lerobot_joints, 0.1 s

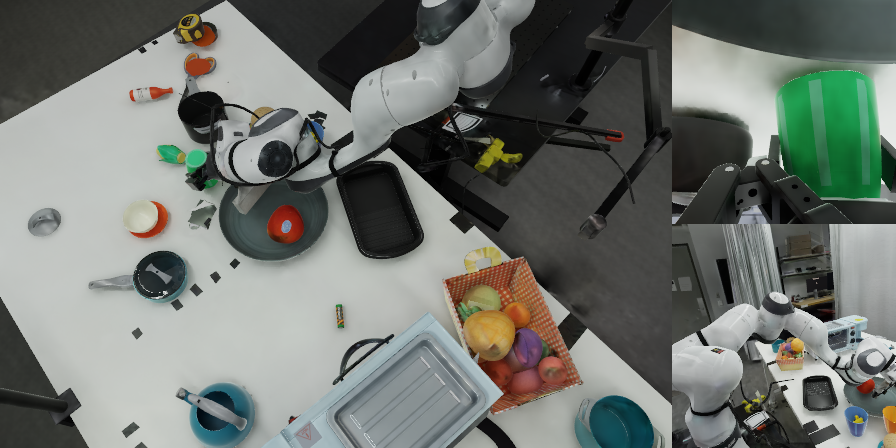R joints 39 76 -57 -103 19 159 80, 641 -275 45, 9 -74 -67, 99 13 -1, 67. Camera 968 416 1081, -35 -29 -89, -63 77 0
{"j1.pos": 39.3, "j2.pos": 76.2, "j3.pos": -56.9, "j4.pos": -102.7, "j5.pos": 18.5, "j6.pos": 158.8, "j7.pos": 80.3, "grip.pos": 77}

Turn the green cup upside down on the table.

{"j1.pos": 38.9, "j2.pos": 78.7, "j3.pos": -57.5, "j4.pos": -100.6, "j5.pos": 18.5, "j6.pos": 158.2, "j7.pos": 82.3, "grip.pos": 100}
